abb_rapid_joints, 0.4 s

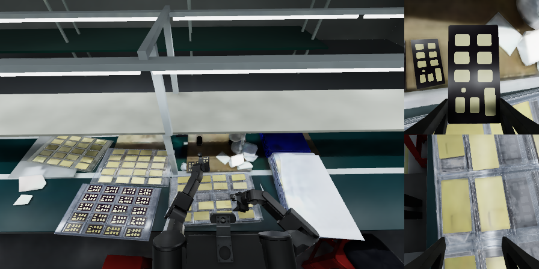R joints -22 43 38 -109 -55 45 68, 304 -134 140, 4 55 -84, 100 -8 -1, 60. L joints 38 -4 -30 71 37 24 -59, 602 38 134, 56 -33 -76, -12 -94 33, 53. Camera -118 76 1256, 68 -1 -73, -3 -100 -1
T_ROB_R: MoveAbsJ [-21.9,43.0,37.8,-109.0,-55.4,44.6,67.6], vmax, fine, tool0;
T_ROB_R: g_MoveTo 59.7;
T_ROB_L: MoveAbsJ [38.4,-3.9,-30.3,70.7,36.9,24.1,-59.2], vmax, fine, tool0;
T_ROB_L: g_MoveTo 52.7;

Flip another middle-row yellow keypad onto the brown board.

T_ROB_R: MoveAbsJ [-18.4,36.3,42.5,-109.4,-45.3,43.2,68.5], vmax, fine, tool0;
T_ROB_R: g_MoveTo 59.2;
T_ROB_L: MoveAbsJ [50.4,7.1,-38.2,36.9,29.0,28.6,-54.3], vmax, fine, tool0;
T_ROB_L: g_MoveTo 46.0;
